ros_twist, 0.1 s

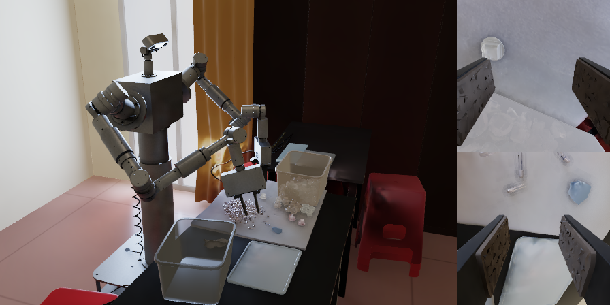R 521 -285 85, 30 -5 -95, 92 27 28, 38. L 465 51 82, 2 1 -100, -46 89 0, 58. Camera 936 -1678 843, -32 88 -34, 94 34 0

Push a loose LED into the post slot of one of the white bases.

right_twist: {linear: {x: 0.087, y: 0.100, z: -0.025}, angular: {x: -0.42, y: 0.36, z: 1.70}}
right_gripper: {position: 0.036}
left_twist: {linear: {x: 0.035, y: -0.115, z: -0.059}, angular: {x: -0.09, y: 0.00, z: -0.25}}
left_gripper: {position: 0.056}
